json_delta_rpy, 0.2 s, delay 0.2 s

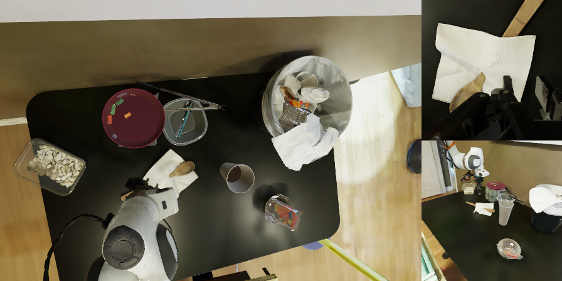R 587 168 117, 5 -6 -100, 61 79 -1, 31. Camera 761 100 821, -6 -20 -98, -7 -98 21

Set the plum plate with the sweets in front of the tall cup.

{"arm": {"position": {"x": 8.6, "y": 7.5, "z": 14.3}, "rotation": {"roll": -2.9, "pitch": 0.9, "yaw": 11.8}}}
